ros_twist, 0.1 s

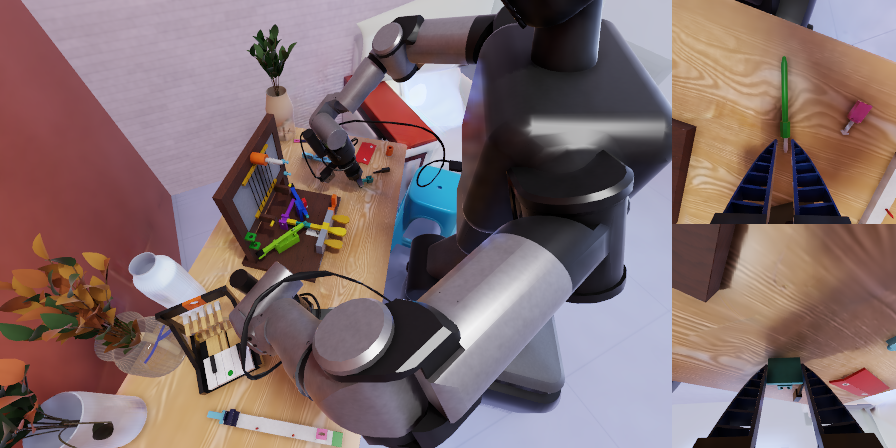R 304 -266 26, -32 -22 -92, 55 -83 0, 41. L 320 308 62, -21 -8 -97, -33 94 -1, 17. Camera 220 458 796, 13 -55 -83, -97 -22 -1

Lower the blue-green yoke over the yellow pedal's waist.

right_twist: {linear: {x: -0.009, y: 0.000, z: 0.041}, angular: {x: 0.01, y: 0.02, z: 0.00}}
right_gripper: {position: 0.000}
left_twist: {linear: {x: 0.000, y: 0.000, z: 0.000}, angular: {x: 0.00, y: 0.00, z: 0.00}}
left_gripper: {position: 0.017}
